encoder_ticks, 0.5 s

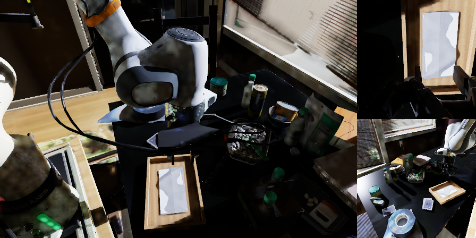R joints -16 -2 3 -162 1 157 -77, 352 -82 152, -3 1 -100, -89 45 4, 50. Camera 161 -406 623, 37 66 -65, 86 -51 -3
1861,2020,2087,210,2065,3836,1177,50

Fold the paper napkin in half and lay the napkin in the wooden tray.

done
